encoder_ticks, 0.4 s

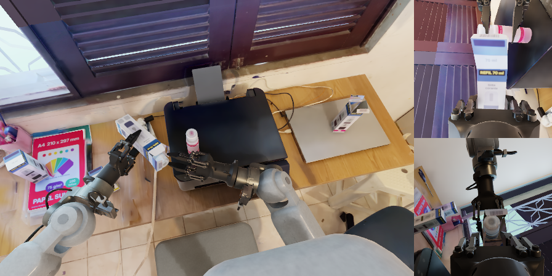R joints 109 -70 -157 122 -32 35 -34, 403 54 287, 43 90 11, 25 -23 94, 42. L joints 35 -9 13 -131 17 12 7, 487 131 292, 77 -59 -24, -22 12 -97, 50. Camera 118 13 985, 42 -10 -90, -22 -97 0
3288,1251,256,3431,1683,2442,1665,42,2445,1941,2197,557,2245,2179,2125,50

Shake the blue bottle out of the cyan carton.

3283,1192,196,3471,1611,2392,1665,40,2445,1941,2197,557,2245,2179,2125,45
